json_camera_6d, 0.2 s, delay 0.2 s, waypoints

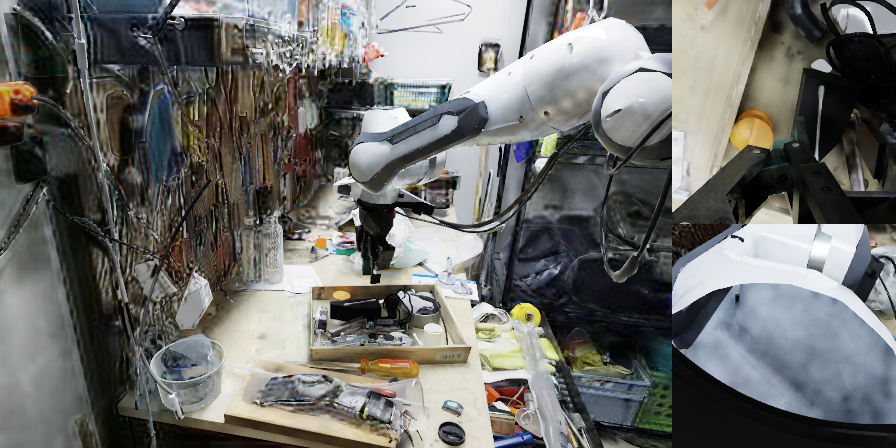R 74 107 952, -5 94 34, 36 34 -87, 37. Camera 527, 1 -94 -34
{"arm": {"position": [0.074, 0.107, 0.952], "rotation": [0.932, -0.080, 0.355, 0.360, 0.339, -0.869], "gripper": 0.037}}

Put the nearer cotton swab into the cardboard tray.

{"arm": {"position": [0.137, 0.067, 0.914], "rotation": [0.933, -0.080, 0.352, 0.359, 0.319, -0.877], "gripper": 0.087}}
